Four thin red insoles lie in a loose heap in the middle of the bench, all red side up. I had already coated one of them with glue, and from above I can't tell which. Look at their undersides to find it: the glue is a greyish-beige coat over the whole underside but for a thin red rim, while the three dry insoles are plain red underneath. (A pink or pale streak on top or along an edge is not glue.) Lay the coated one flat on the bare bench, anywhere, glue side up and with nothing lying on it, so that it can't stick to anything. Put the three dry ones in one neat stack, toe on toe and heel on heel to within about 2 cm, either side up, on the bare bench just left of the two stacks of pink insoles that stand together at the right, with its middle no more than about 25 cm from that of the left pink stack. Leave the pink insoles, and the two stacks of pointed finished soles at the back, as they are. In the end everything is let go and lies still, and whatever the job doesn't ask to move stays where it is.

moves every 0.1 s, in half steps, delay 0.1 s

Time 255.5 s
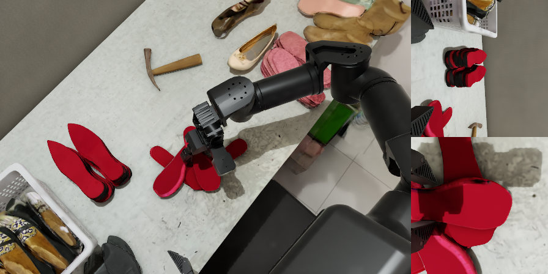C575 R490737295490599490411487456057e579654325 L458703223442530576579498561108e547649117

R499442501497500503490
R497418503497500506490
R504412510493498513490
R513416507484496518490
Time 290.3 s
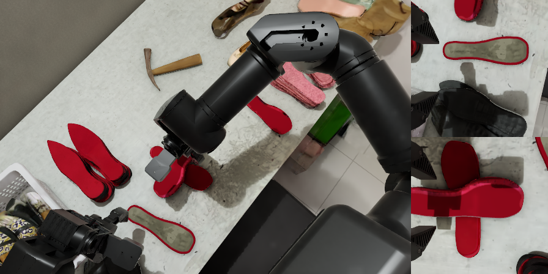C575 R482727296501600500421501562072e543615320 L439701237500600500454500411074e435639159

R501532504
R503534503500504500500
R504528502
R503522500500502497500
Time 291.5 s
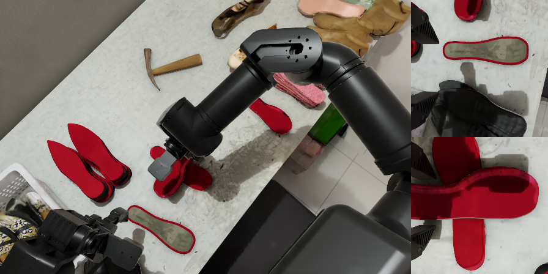C575 R483738297503600500424502565071e542625319 L439701237500600500454500411074e435639159

hold
hold
R499500499500500500472
R499500499500502500472
R500500500500502500478
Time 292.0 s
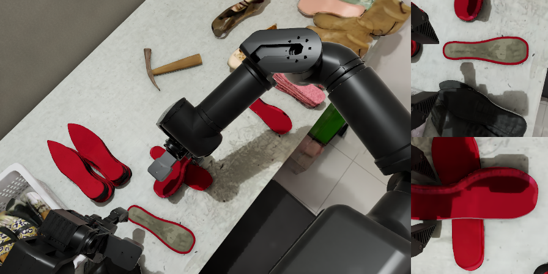C575 R482738297503600500424502565059e542625319 L439701237500600500454500411074e435639159

R500500500500500500490
R500500500500500500490
R500500500500500500490
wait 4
R500486500
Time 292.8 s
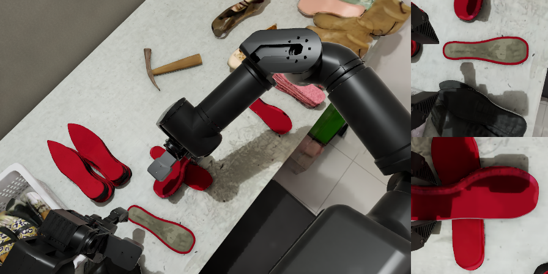C575 R482739297503600500424502565053e542624319 L439701237500600500454500411074e435639159

R500472500
R500440503
R500416506500498503490
R505414514500490503490
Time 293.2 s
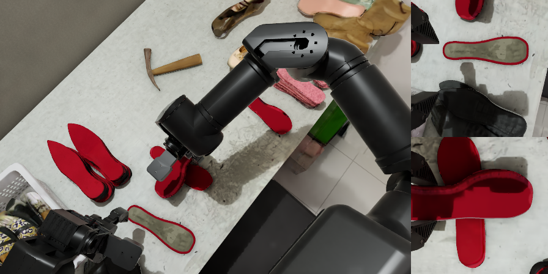C575 R483731296504600500424503565053e543620320 L439701237500600500454500411074e435639159

R514422523501486501490
R530448538501478501490
R539468543500470503490
R557488551501466501490
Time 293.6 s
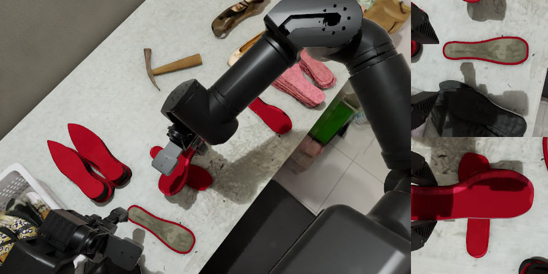C575 R487718300502600500415502553053e551609324 L439701237500600500454500411074e435639159

R558496552501462501490
R561500552501462499490
R560498554501464499490
R560498551500464500490e579488519
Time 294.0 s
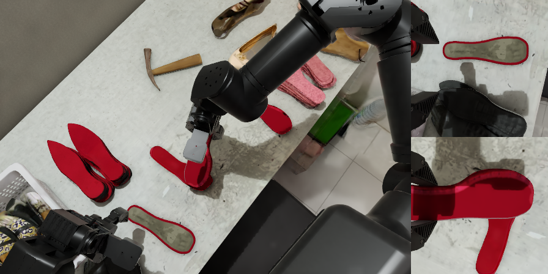C575 R498718310501600501404501527053e565602329 L439701237500600500454500411074e435639159

R561498552500464500490e580494518
R560500551500464500490
R558500552500464500490
R557500554500464500490
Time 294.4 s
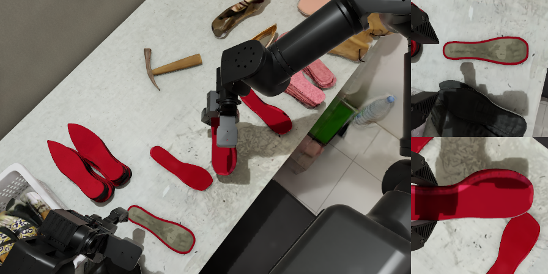C575 R509718319501600501400501499053e579601332 L439701237500600500454500411074e435639159

R557498554500464500490
R557498554500464500490
R557498554501464501490
R555498555501464501490
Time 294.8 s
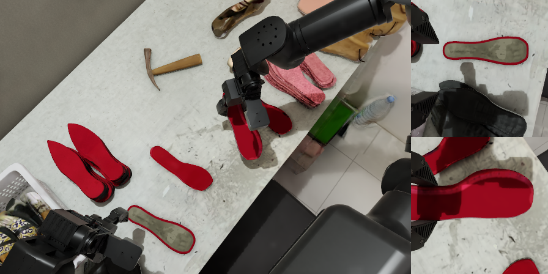C575 R520718328500600501404501470053e590600333 L439701237500600500454500411074e435639159

R555498552500464500490
R554498554503464500490
R552500552501464501490
R543522542500472500490
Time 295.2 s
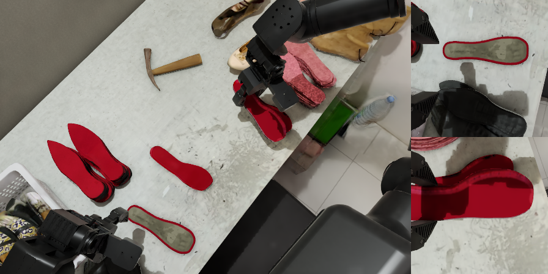C575 R531718338500600501417500445053e595601332 L439701237500600500454500411074e435639159

R533542535501480499490
R521556513499490499490e493532507
R508552503e490532507
R503546497
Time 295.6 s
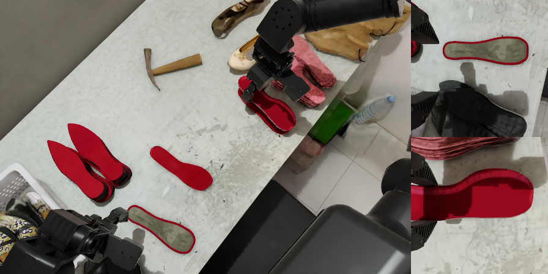C575 R537726344499600502424501435053e595604333 L439701237500600500454500411074e435639159

R501536499
R500528500
R500522500
R500512500
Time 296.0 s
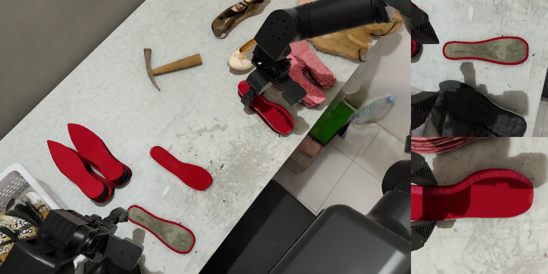C575 R537733343500600501424500435053e592608334 L439701237500600500454500411074e435639159

R499510501
R497512503
R499514501
R499514501
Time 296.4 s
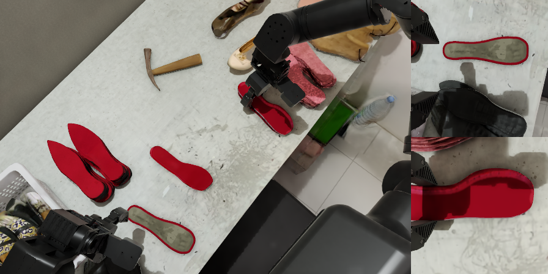C575 R537735344500600501424500435053e591609334 L439701237500600500454500411074e435639159

R499514501
R499508501
hold
hold
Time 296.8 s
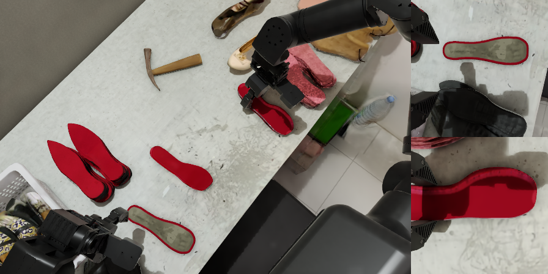C575 R537737343500600501424500435053e590610334 L439701237500600500454500411074e435639159

hold
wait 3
R500500500501498501523
R500500500500498500523
R500500497500500500519
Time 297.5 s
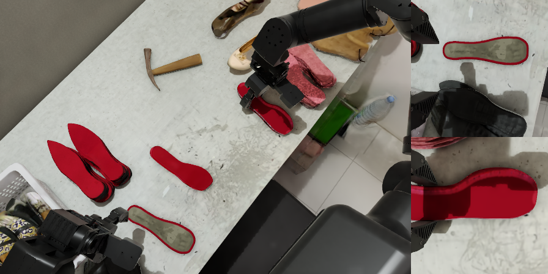C575 R537737344499600502425500434062e590610334 L439701237500600500454500411074e435639159

R500500500500500500507
hold
hold
hold
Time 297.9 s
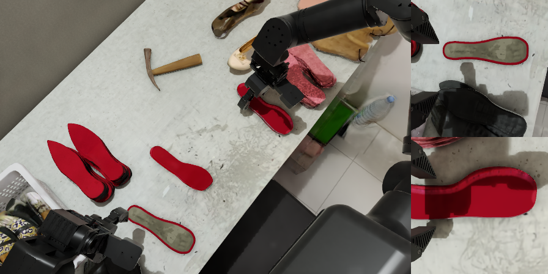C575 R537737344499600501424500434074e591610334 L439701237500600500454500411074e435639159

hold
R500472500
R500446500
R483428491
R472426482501498501500
R454448469501494501500
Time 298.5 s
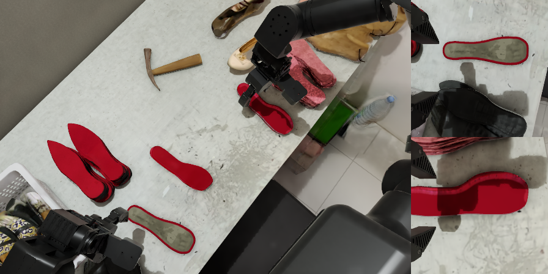C575 R536727342500600501425501434074e593606334 L439701237500600500454500411074e435639159

R442474462500492500500
R451488463500492500500
R453498462500492500500
R447504456500492500500
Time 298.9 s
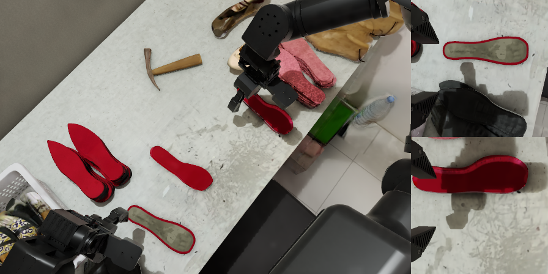C575 R526721336499600502427500431074e587602333 L439701237500600500454500411074e435639159

R439504450499490499500
R465502469499494499500
R464502474500494500500e469510499
R453504465501494499500
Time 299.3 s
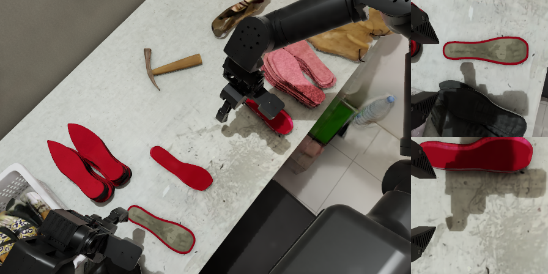C575 R517722328500600501431500428074e578602332 L439701237500600500454500411074e435639159

R438504449500492500500
R463504469
R465504472500494500500
R453504465500494500500
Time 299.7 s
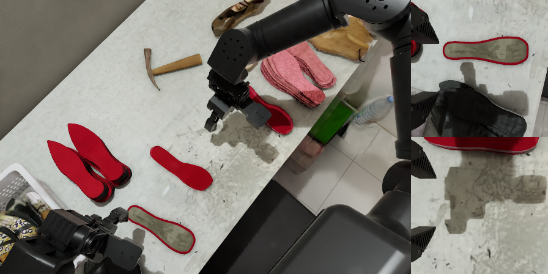C575 R508722322500600501434501425074e570604331 L439701237500600500454500411074e435639159

R439504450500492500500
R463504469
R464504471499494499500
R453504465499494499500
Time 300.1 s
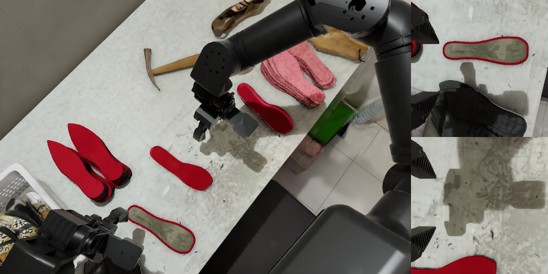C575 R499723315500600501437500422074e561604329 L439701237500600500454500411074e435639159

R439504450500492500500
R464504468
R463504469500494500500
R451504463500494500500
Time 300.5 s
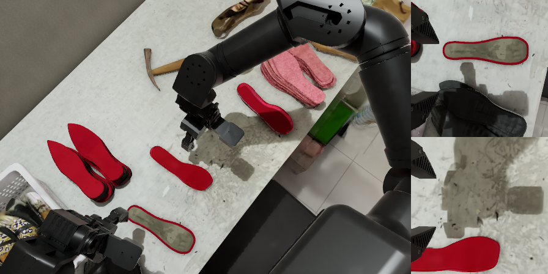C575 R490723308500600501440500420074e552606325 L439701237500600500454500411074e435639159

R440504449499490499500
R465504469499494499500e471524484
R464504471500496500500e475526485
R458504465500496500500
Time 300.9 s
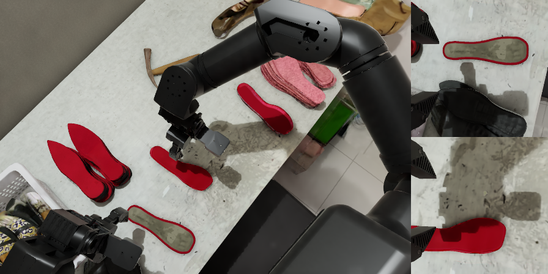C575 R481724301500600501444501417074e544609320 L439701237500600500454500411074e435639159

R453502456499492501500
R463502467499494501500
R478504480e486526491
R482502481499498499500e492530494
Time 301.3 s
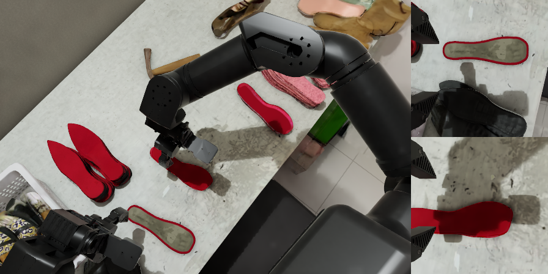C575 R474724296499600501447500415074e538613316 L439701237500600500454500411074e435639159

R482504481
R481502483500498500500
R488502484
R489502486500496500500e494522494
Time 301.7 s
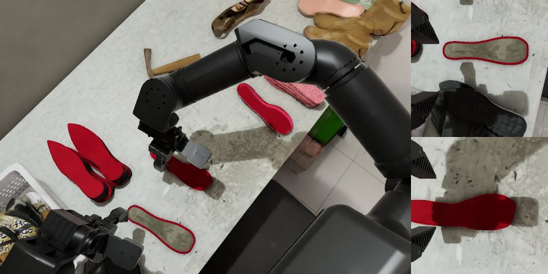C575 R470724293500600501448500415074e536617314 L439701237500600500454500411074e435639159

R489502488e496526496
R488502484
R489500488
R493500490
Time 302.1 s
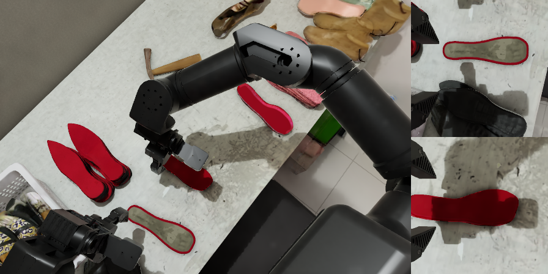C575 R468725291500600501449500414074e535620314 L439701237500600500454500411074e435639159

R497502494e499516499
R499502496e501514501
R500502494
hold
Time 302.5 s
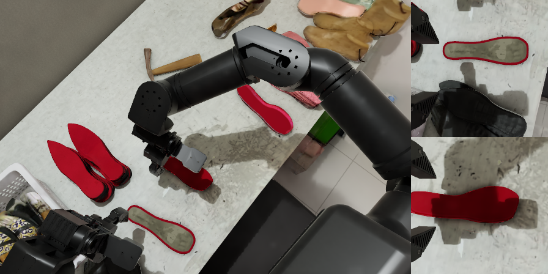C575 R467725290500600501449500414074e535622313 L439701237500600500454500411074e435639159

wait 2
R500522497499506499494
R500540494499512499494
R502534493499508499495
R502530493499506499500
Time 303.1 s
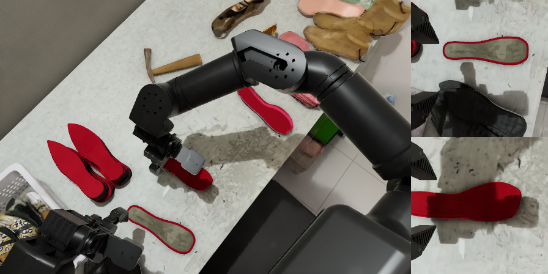C575 R467729290500600500445500417070e535624313 L439701237500600500454500411074e435639159

R499530496500506500500e504536499
R500532494500506500500e506540497
R500526492497506500500
R499518496499506499500
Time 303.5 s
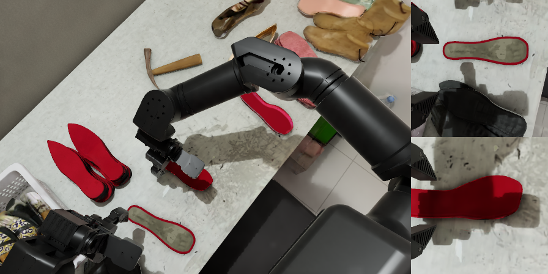C575 R468735289501600500442500419069e535630312 L439701237500600500454500411074e435639159

R497514497
R499514496
R500514497e504522499
R500516497e506526497
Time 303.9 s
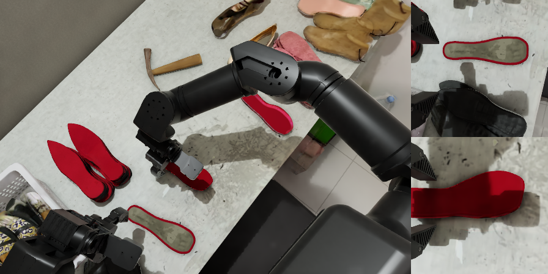C575 R467737289501600500440501420069e535632311 L439701237500600500454500411074e435639159

R500514494
R500508497
hold
hold
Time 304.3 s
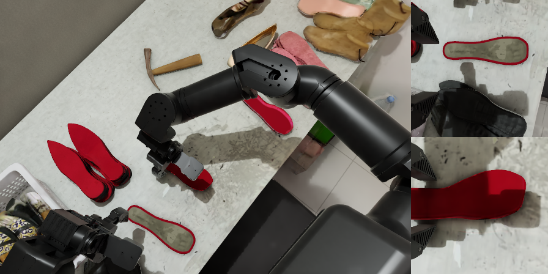C575 R468739289501600500440501420069e535635311 L439701237500600500454500411074e435639159

hold
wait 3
R500500500500500500469
R500500500500500500469
R500500500500500500476
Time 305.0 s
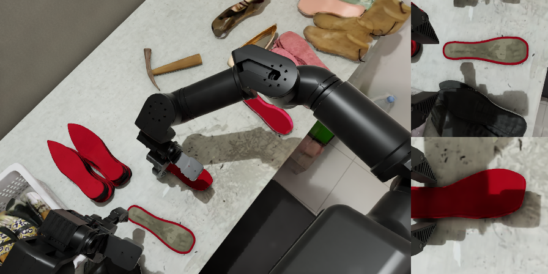C575 R467739289501600499440500420057e535635311 L439701237500600500454500411074e435639159

R501500501500500500488
R501500501500500500488
R501500501500500500489
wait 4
R499488501
R499476501
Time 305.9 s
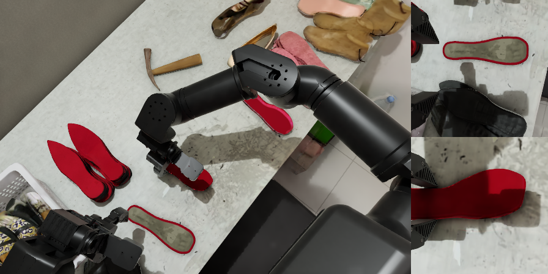C575 R467739289501600499440500420050e536635311 L439701237500600500454500411074e435639159

R499444501
R500418503
R508412514500504503490
R521420522e546468542
